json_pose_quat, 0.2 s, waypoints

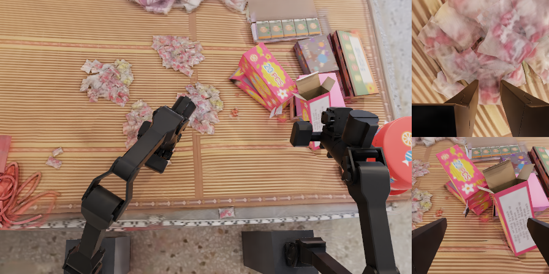R 350 -307 254, 73 1 -69, 1 -100 -1, 86. L 336 89 18, -3 2 -100, 90 -44 -4, 20. Camera 83 90 1012, 28 -12 -95, -3 -99 12
{"right": {"position": [0.350, -0.307, 0.254], "rotation": [0.006, -0.919, -0.003, -0.395], "gripper": 0.086}, "left": {"position": [0.336, 0.089, 0.018], "rotation": [0.018, -0.848, -0.529, 0.008], "gripper": 0.020}}

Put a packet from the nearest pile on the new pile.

{"right": {"position": [0.350, -0.307, 0.255], "rotation": [0.006, -0.918, -0.003, -0.396]}, "left": {"position": [0.336, 0.089, 0.028], "rotation": [0.018, -0.848, -0.530, 0.008], "gripper": 0.014}}
